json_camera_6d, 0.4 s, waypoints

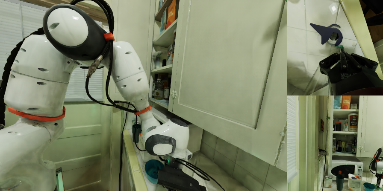R 118 442 411, -6 99 15, -96 -10 25, 1. Camera 515, 7 -99 -13
{"arm": {"position": [0.118, 0.442, 0.411], "rotation": [-0.261, 0.131, -0.957, -0.963, -0.101, 0.248], "gripper": 0.001}}

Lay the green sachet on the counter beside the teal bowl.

{"arm": {"position": [0.121, 0.446, 0.414], "rotation": [-0.257, 0.145, -0.955, -0.964, -0.101, 0.244], "gripper": 0.000}}
